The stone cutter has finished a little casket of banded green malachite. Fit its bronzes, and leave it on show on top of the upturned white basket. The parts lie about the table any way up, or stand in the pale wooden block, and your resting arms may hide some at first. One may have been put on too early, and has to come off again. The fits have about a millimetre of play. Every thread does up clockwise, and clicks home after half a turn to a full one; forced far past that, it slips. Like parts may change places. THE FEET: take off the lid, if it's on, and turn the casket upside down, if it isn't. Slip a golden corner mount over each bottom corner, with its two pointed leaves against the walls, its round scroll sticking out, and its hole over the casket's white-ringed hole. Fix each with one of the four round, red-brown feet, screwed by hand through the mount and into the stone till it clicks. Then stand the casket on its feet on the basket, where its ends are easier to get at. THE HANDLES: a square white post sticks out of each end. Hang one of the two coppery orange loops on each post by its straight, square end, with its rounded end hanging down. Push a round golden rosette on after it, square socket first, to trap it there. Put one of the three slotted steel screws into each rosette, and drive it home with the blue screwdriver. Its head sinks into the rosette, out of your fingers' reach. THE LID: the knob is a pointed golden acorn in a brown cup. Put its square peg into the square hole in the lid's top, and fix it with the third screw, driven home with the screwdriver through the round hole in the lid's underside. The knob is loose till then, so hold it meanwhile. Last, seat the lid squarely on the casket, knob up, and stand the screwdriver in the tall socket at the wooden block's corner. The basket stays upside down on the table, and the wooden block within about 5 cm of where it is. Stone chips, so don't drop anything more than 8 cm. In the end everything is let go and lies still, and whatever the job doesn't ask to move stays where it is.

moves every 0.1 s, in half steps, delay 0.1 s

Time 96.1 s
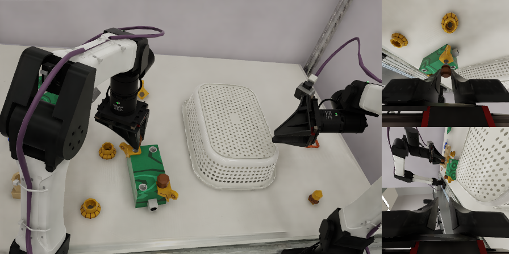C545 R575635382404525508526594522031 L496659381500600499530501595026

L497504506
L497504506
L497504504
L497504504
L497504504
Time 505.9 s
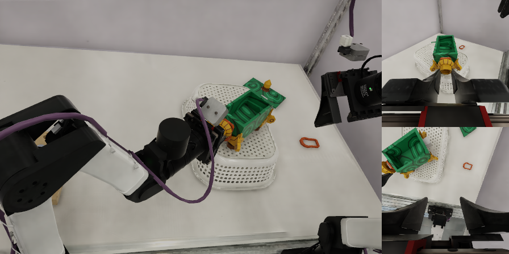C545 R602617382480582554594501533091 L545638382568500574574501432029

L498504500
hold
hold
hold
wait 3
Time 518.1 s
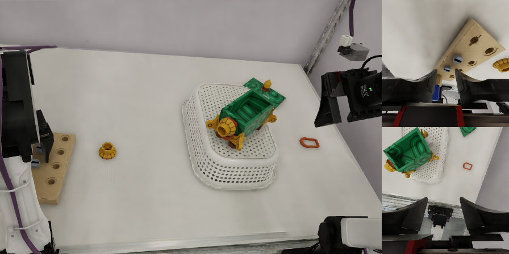C545 R602617382480582554594501533091 L439675370501600499585500553051

hold
hold
hold
L500498502502500500460
L500498502502500500460
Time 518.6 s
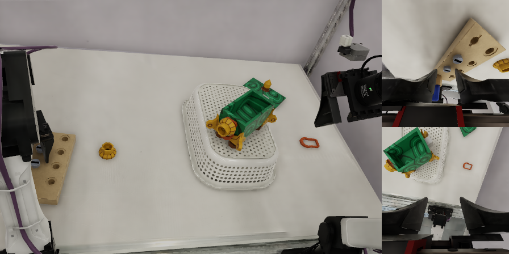C545 R602617382480582554594501533091 L439675370501600498585500553046

L500498502502500500460
L500498500500500500481
L500498500500500500481
L500498500500500500481
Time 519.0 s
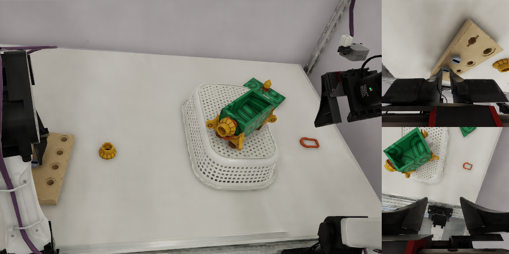C545 R602617382480582554594501533091 L439675371501600499585499553020

L503486492498500500490
L506474485494500497490
L519448493501498492490
L530424505508496487490
L574408520529494472490
L614398534547492457490
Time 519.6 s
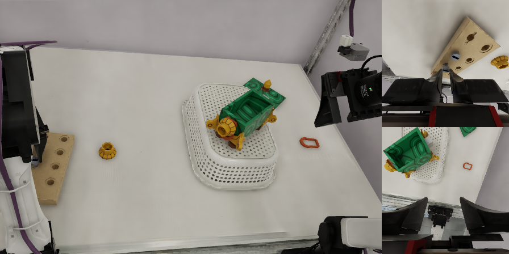C545 R602617382480582554594501533091 L440671371503600499585498553020

L656398537562490443490
L678404530567490436490
L682412528565488433490
L678410538569488432490
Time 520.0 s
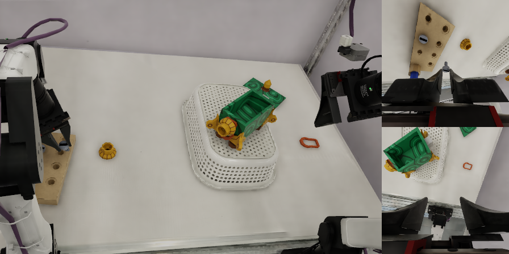C545 R602617382480582554594501533091 L463656374526592529579462548020

L673400547573486432490
L668390553578486431490
L668374555584486428490
L665358558589484425490
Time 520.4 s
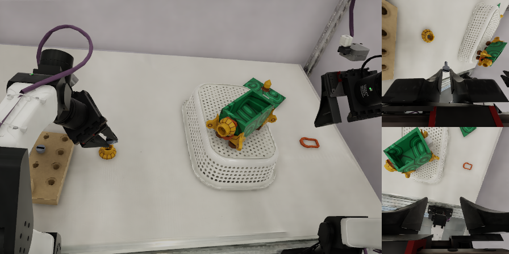C545 R602617382480582554594501533091 L486647375544572553566434535020

L662348550596486418490
L657336543603484413490
L654362526595486412490
L661386507591490411490
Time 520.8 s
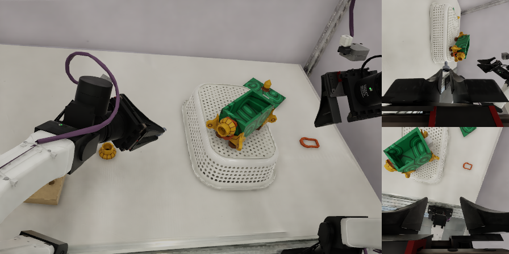C545 R602617382480582554594501533091 L512636377561532572541409505020

L659442505568496430490
L657492504549502445490
L627506506532502461490
L592508510520502473490
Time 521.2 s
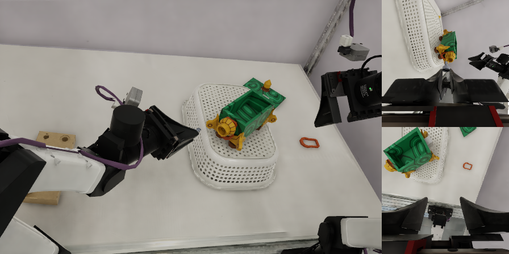C545 R602617382480582554594501533091 L533642378567514573528404492020

L542474515520496475490
L507430521522492475490
L497414522524492473490
L498430516518494478490
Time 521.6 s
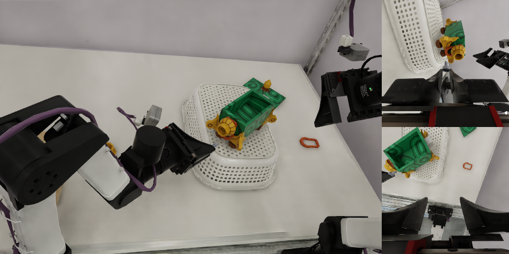C545 R602617382480582554594501533091 L539647377568511572526404490020

L498438514515496482490
L498444512513496484490
L498450512512498486490
L498456510510498487490
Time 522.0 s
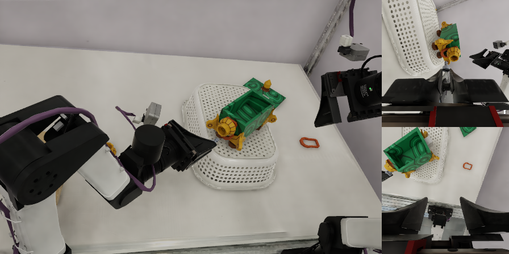C545 R602617382480582554594501533091 L539644378568507573523403487020

L497468506507498491490
L497482504505500495490
L498496502
L500506502
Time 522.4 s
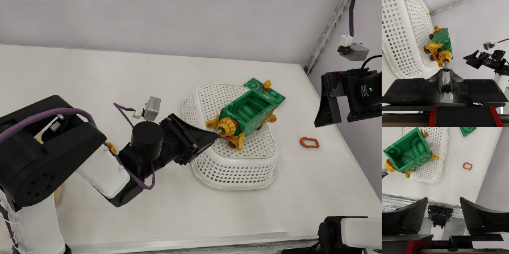C545 R602617382480582554594501533091 L539638379567499574517403483020

L500510498
L503512496
L503512496
L502512498
L502512498
L502512498
L502510498
L502510498
L507510497495502505490
L512512498493504509490
L512510498493504507490
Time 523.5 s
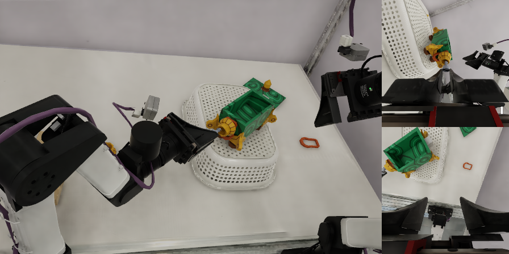C545 R602617382480582554594501533091 L539639380567500574518403484020

L509506497495504505490
L505502497497502504490
L503502496
L503500496
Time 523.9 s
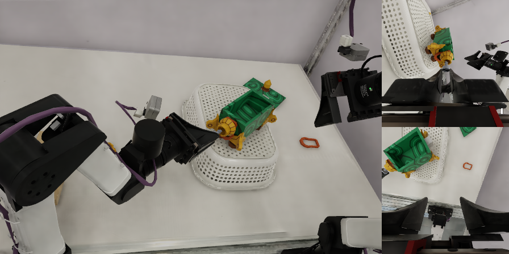C545 R602617382480582554594501533091 L540640380568502573519403485020

L502498498
L502496498
L502492498
L502490498
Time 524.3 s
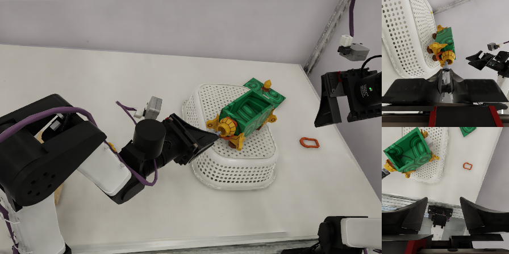C545 R602617382480582554594501533091 L540641380568504573521403487020

L500490498
L500492498
L500496498
hold
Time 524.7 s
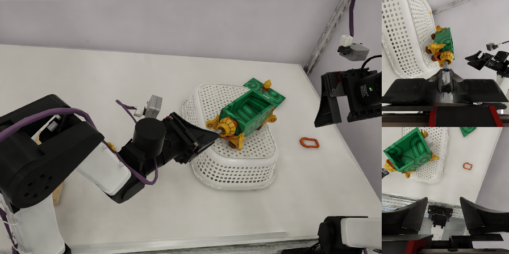C545 R602617382480582554594501533091 L540640380568503573520403486020

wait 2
L502500500
L504500501
L508500503
L509500505
L511502508
L511508508498498502490
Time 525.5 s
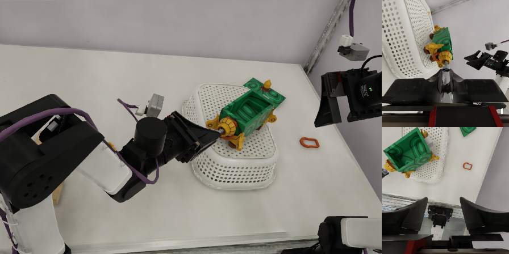C545 R602617382480582554594501533091 L541638380568502573519403484020

L509514507
L507518507495498503490
L505520507495498503490
L505518507
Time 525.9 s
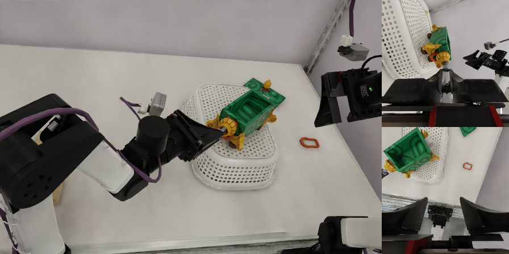C545 R602617382480582554594501533091 L542637380569501572519403484020

L503518507
L503518507
L503518507
L503518507
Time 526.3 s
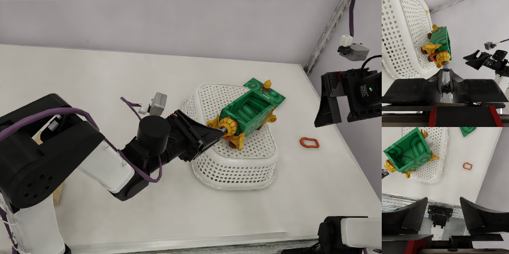C545 R602617382480582554594501533091 L542637380569502572519403484020

L501516506
L499510506
L497502504
L497498504
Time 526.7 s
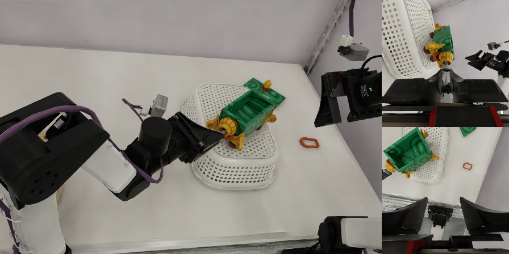C545 R602617382480582554594501533091 L543640380569504573520403486020

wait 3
L500498502
L502500502
L505500507
L508500511500500502490
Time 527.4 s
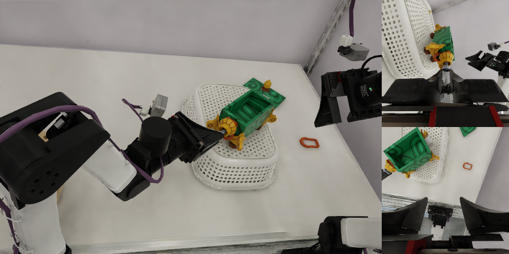C545 R602617382480582554594501533091 L543640381568504573521403486020

L510498514
L508498513
L505504509
L503506507
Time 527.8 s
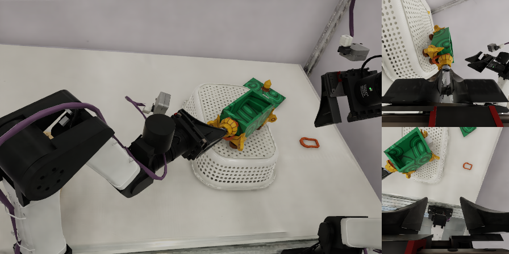C545 R602617382480582554594501533091 L544639383568503573520403486020

L501504504
L500504502
L500506502
L500506502
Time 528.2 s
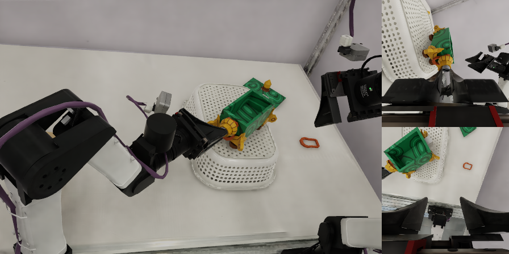C545 R602617382480582554594501533091 L545639383568504573520403486020

L500506502
L500504502
L500504500
L500504498
L500504498
hold
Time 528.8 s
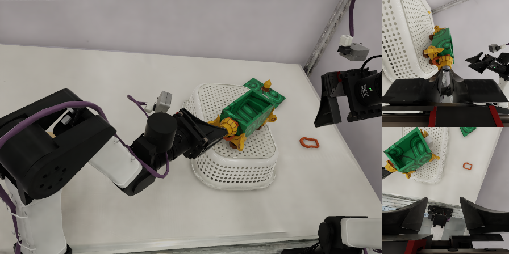C545 R602617382480582554594501533091 L545639383568504573521403486020

hold
L502506502499500504490
L503508505501500506490
L503510505511500518490
L501514504520500529490
L501512506528500541490
L501510506535498548490
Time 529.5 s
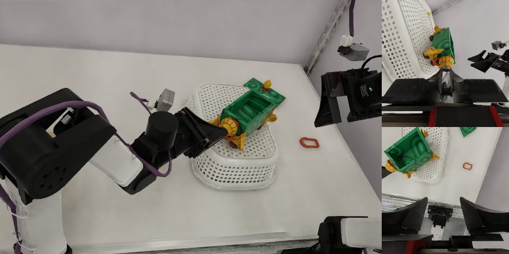C545 R602617382480582554594501533091 L545639384568504573529407478020

L504504503530498539490
L503500496524498530490
L501500496513498520490
L501500494506500513490
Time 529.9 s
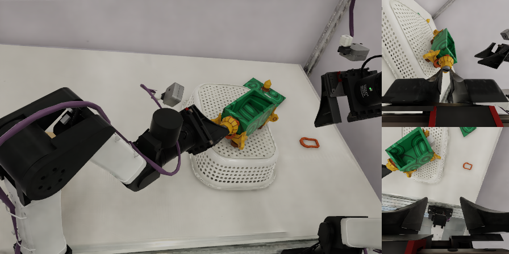C545 R602617382480582554594501533091 L546639385568504573542416466020

L501500494503500509490
L499500494
L499500494
L499500494
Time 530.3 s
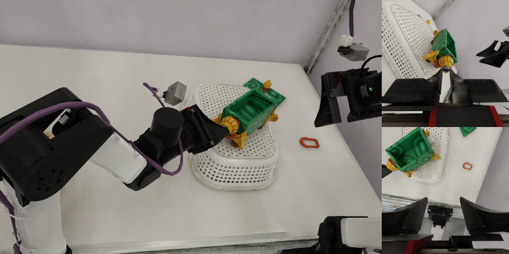C545 R602617382480582554594501533091 L546639385568505573544417465020

L499500494
L501500494
L501500496
hold
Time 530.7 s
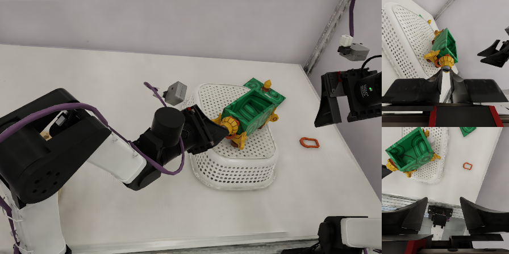C545 R602617382480582554594501533091 L546639385567506574546418465020

hold
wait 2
L500500498498500498533
L500500498498500498533
L500500498500500498530
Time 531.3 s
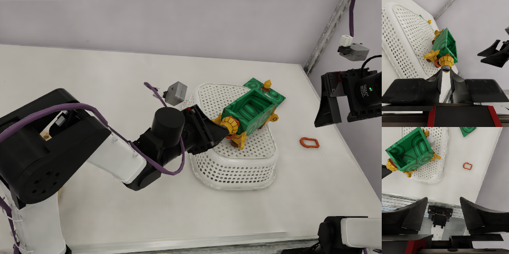C545 R602617382480582554594501533091 L546639385567506574546418465035

hold
L498496502
L498496502
L498496502
L493498495
L487498490
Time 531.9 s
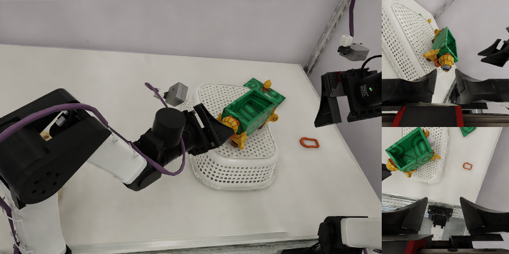C545 R602617382480582554594501533091 L546640384567507574546418465052

L475496476500500498500
L465488464
L465490466498498498500
L470500471494498501500
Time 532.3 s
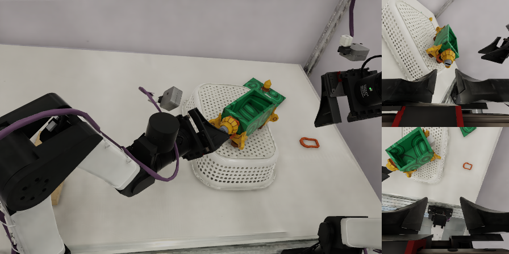C545 R602617382480582554594501533091 L543640380567507574546418466052

L461538478474490508500
L445576477453484517500
L397596460428470523500
L355600445409456526500
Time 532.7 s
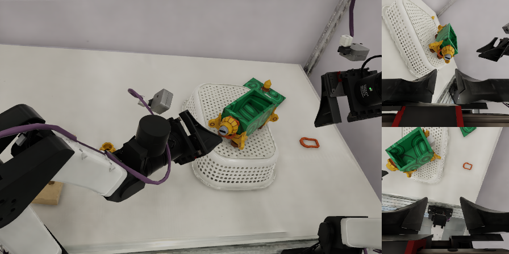C545 R602617382480582554594501533091 L536641375565516574548416476052

L324586432399448525500
L309578426395444524500
L312576422393446524500
L316556419392448520500
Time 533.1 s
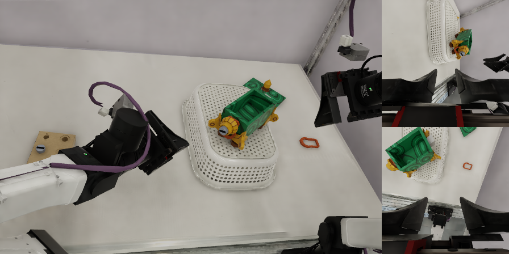C545 R602617382480582554594501533091 L516643369549541577552415513052

L321536415396450516500
L330528411399454513500
L338532408399456511500
L343532407399458509500
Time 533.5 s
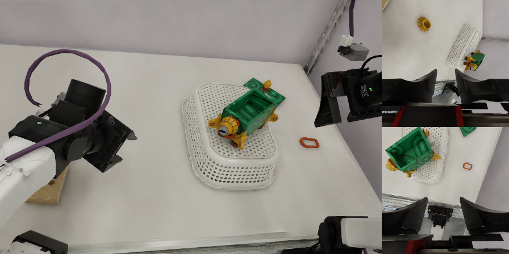C545 R602617382480582554594501533091 L484643365520574564541434563052

L344528409401458509500
L346522411402458507500
L347516419406458506500
L343508427412456505500
